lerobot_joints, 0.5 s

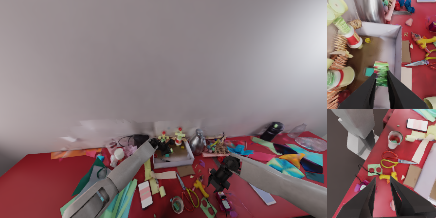R joints -26 -67 58 111 1 3 70, 350 -231 200, -29 41 -86, 82 57 0, 34. L joints 31 25 -48 -75 4 26 49, 621 0 146, 16 -64 -75, -97 -24 0, 23. Torso joints -157. Base. Camera 153 62 894, 84 -1 -55, -1 -100 0
{"right_j1.pos": -25.7, "right_j2.pos": -67.3, "right_j3.pos": 58.2, "right_j4.pos": 110.9, "right_j5.pos": 1.1, "right_j6.pos": 3.3, "right_j7.pos": 70.0, "right_grip.pos": 38, "left_j1.pos": 30.8, "left_j2.pos": 25.2, "left_j3.pos": -48.0, "left_j4.pos": -74.6, "left_j5.pos": 3.7, "left_j6.pos": 26.5, "left_j7.pos": 49.4, "left_grip.pos": 26, "t1.pos": -157.3, "forward.pos": 0.0, "left.pos": 0.0, "turn_left.pos": 0.0}

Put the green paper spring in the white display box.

{"right_j1.pos": -25.7, "right_j2.pos": -67.3, "right_j3.pos": 58.2, "right_j4.pos": 110.9, "right_j5.pos": 1.1, "right_j6.pos": 3.3, "right_j7.pos": 70.0, "right_grip.pos": 38, "left_j1.pos": 38.6, "left_j2.pos": 17.0, "left_j3.pos": -55.0, "left_j4.pos": -61.9, "left_j5.pos": -0.9, "left_j6.pos": 24.8, "left_j7.pos": 52.8, "left_grip.pos": 21, "t1.pos": -157.3, "forward.pos": 0.0, "left.pos": 0.0, "turn_left.pos": 0.0}
